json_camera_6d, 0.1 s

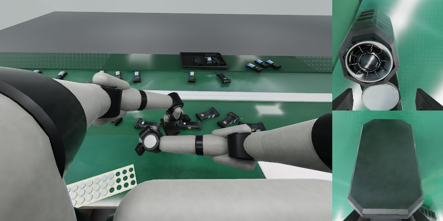R -27 161 698, 33 45 83, -60 -58 55, 28. L 18 129 708, -1 70 72, 44 65 -62, 49. Base. Camera 687, 1 -69 -72
{"right": {"position": [-0.027, 0.161, 0.698], "rotation": [-0.731, 0.678, -0.075, -0.597, -0.583, 0.551], "gripper": 0.028}, "left": {"position": [0.018, 0.129, 0.708], "rotation": [0.899, -0.306, 0.313, 0.438, 0.648, -0.624], "gripper": 0.049}, "base": [0.000, 0.000, 0.000]}

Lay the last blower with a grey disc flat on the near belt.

{"right": {"position": [-0.028, 0.160, 0.696], "rotation": [-0.733, 0.676, -0.072, -0.595, -0.587, 0.549], "gripper": 0.000}, "left": {"position": [0.017, 0.128, 0.708], "rotation": [0.899, -0.306, 0.313, 0.438, 0.648, -0.623], "gripper": 0.050}, "base": [0.000, 0.000, 0.000]}
